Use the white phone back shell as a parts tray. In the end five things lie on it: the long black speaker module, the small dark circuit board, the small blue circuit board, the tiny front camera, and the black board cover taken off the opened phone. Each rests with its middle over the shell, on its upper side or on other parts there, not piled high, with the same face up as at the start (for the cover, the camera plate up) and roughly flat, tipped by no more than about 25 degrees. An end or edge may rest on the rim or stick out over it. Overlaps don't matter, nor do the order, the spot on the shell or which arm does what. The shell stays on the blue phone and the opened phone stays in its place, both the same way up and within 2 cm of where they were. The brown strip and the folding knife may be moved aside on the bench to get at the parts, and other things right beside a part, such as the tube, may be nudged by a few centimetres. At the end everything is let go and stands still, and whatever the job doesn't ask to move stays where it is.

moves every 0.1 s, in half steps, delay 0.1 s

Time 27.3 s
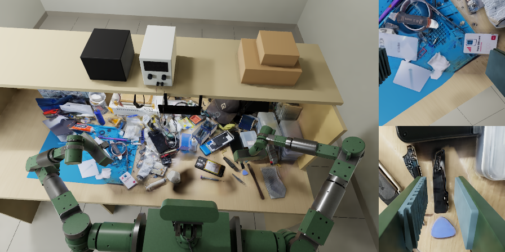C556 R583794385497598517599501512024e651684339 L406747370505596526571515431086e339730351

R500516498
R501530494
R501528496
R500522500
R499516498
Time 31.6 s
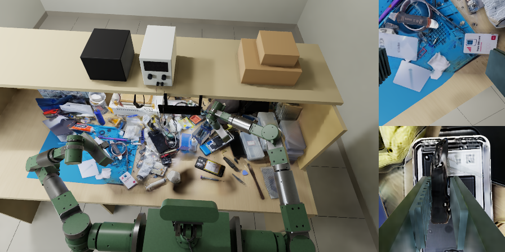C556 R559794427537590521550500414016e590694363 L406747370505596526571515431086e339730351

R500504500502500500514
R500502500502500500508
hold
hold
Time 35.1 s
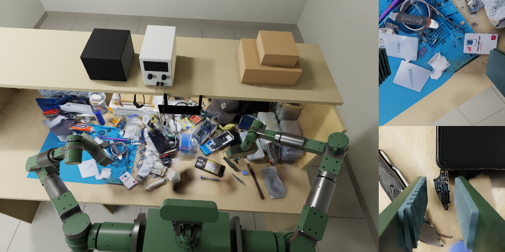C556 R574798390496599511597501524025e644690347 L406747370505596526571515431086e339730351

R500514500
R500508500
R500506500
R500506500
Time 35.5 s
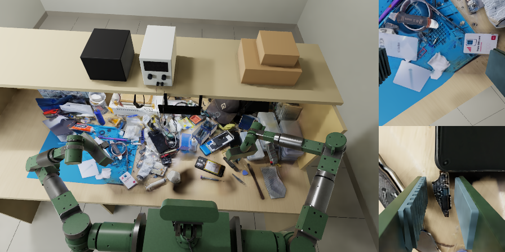C556 R574801390496599511597501525025e644692348 L406747370505596526571515431086e339730351

R500502500500500500482
R500500500500500500482
R500500500500500500493
R500500500500500500493
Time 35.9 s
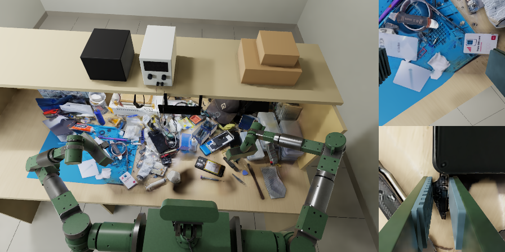C556 R575801390496599511597501525015e644692348 L406747370505596526571515431086e339730351

R500500500500500500493
R500500500
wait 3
R500496494
R501492488
R501472494500504500490
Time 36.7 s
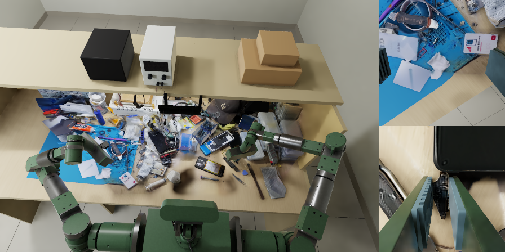C556 R574801389496599511597501525015e643691348 L406747370505596526571515431086e339730351

R500452502502510499490
R498448518509534496490
R495448530516556494490
R492460539518560492490
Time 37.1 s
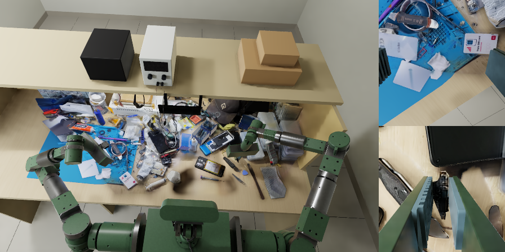C556 R574793390501599515600499504015e641685347 L406747370505596526571515431086e339730351

R490470549518558492490
R489480553518558492490
R486488554517558492490
R486494556517560492490
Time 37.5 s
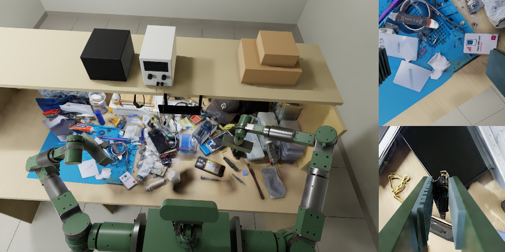C556 R572787399513596523593496463015e629679350 L406747370505596526571515431086e339730351

R486498556518560492490
R484500554517558492490
R484502554516558494490
R484506554507532496490
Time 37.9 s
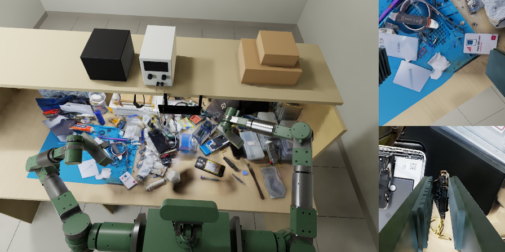C556 R570786414533591525561500421014e609680357 L406747370505596526571515431086e339730351

R484510554
R488514540
R493518527
R497510512
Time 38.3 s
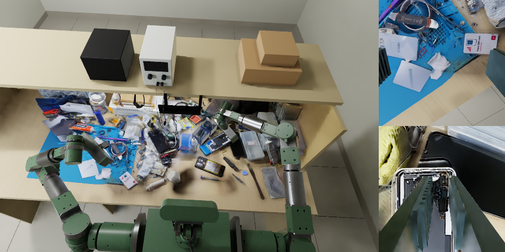C556 R568788424536590523553501415014e601686361 L406747370505596526571515431086e339730351

hold
hold
hold
R498510501
R495522503
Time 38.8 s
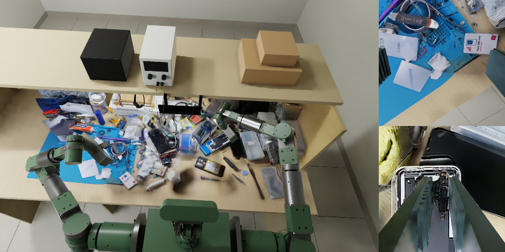C556 R567789425536590523553500415014e600688361 L406747370505596526571515431086e339730351

R498524501
R500520500
R500514500
R500508500
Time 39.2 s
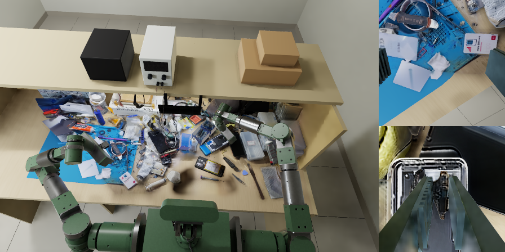C556 R566794425536591523554500416014e599691362 L406747370505596526571515431086e339730351

R500504500502500500514
R500500500502500500507
hold
hold
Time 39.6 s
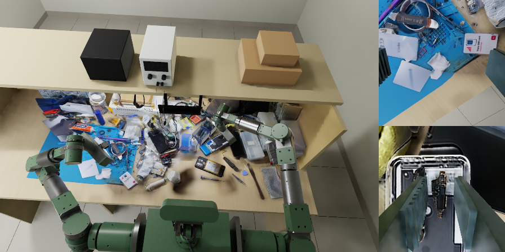C556 R566794425536590524554501416023e599691362 L406747370505596526571515431086e339730351

hold
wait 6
R506478491500498500500
R513456481
R534456455500478498500
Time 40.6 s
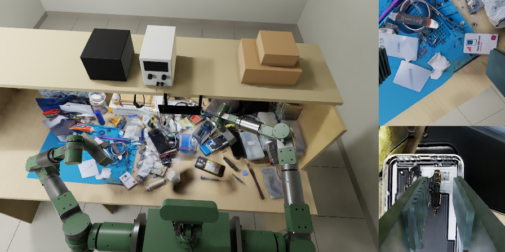C556 R567792423536590524555500416022e602688361 L406747370505596526571515431086e339730351

R551464430500458498500
R562472417502450499500
R566478409504448499500
R567480408502450500500
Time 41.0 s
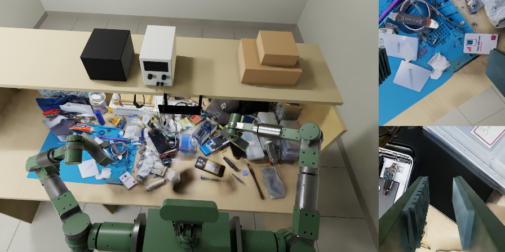C556 R577785407527590535578501437021e619675351 L406747370505596526571515431086e339730351

R566480409502450499500
R558482418502454499500
R552482424502460500500
R542484438502478500500
